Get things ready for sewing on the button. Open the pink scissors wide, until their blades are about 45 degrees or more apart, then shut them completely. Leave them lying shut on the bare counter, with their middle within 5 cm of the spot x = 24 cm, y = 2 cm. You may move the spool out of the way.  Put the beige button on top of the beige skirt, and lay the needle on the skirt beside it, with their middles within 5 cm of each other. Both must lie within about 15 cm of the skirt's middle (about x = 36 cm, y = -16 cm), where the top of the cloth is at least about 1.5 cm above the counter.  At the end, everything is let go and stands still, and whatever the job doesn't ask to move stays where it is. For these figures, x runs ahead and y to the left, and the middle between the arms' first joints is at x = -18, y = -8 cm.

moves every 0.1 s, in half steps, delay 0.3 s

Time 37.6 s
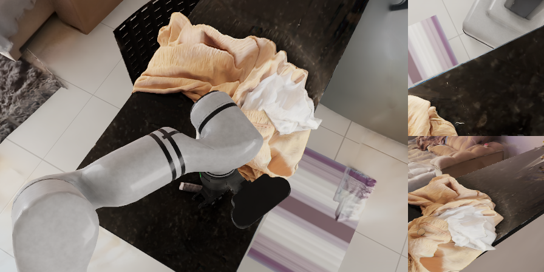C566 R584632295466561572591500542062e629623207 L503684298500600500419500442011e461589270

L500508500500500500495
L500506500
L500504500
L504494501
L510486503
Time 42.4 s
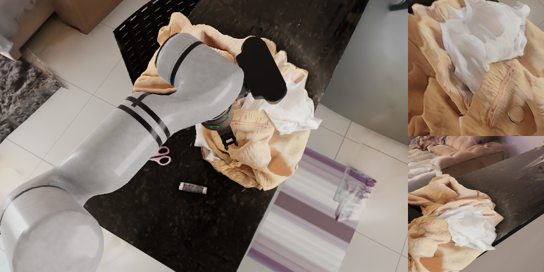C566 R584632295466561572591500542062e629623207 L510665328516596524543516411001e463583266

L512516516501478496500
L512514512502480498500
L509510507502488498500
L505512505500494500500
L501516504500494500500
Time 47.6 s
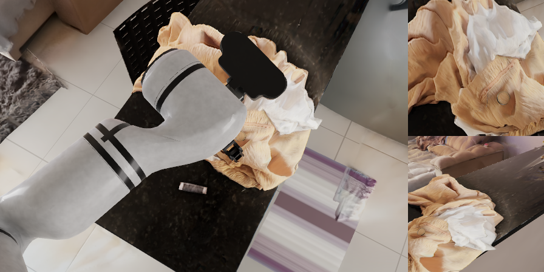C566 R584632295466561572591500542062e629623207 L506650316513595529564514425062e456569255

done
